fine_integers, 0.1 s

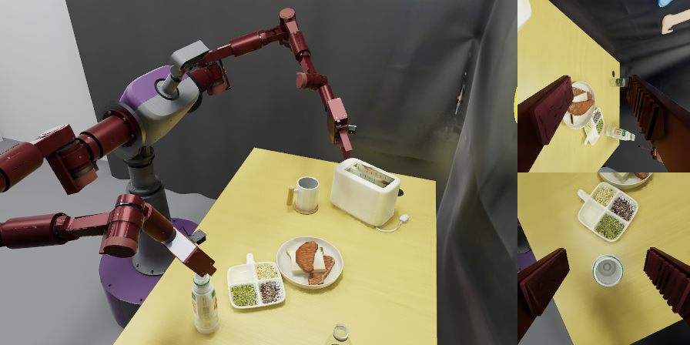R 597 -443 240, 15 45 -88, 94 -33 -1, 66. L 798 127 298, 56 -68 -47, 8 -52 85, 46. Base. Camera 1006 -965 949, -36 74 -56, 90 44 0
59700,-44312,23998,-22848,-16129,-5638,6568,79758,12668,29831,20629,4414,5848,4611,0,0,0

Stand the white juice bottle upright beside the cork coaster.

59510,-44818,24102,-22634,-16324,-5693,6588,79773,12672,29833,20629,4415,5836,4560,0,0,-21
